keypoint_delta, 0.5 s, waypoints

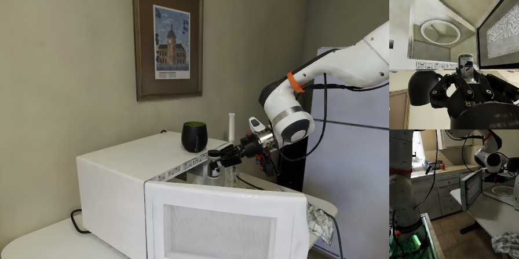R 63 293 782, -91 42 0, 0 -1 -100, 43. Camera 602, 0 22 98, 100 -1 0

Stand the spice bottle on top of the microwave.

R442418452503500476500501556
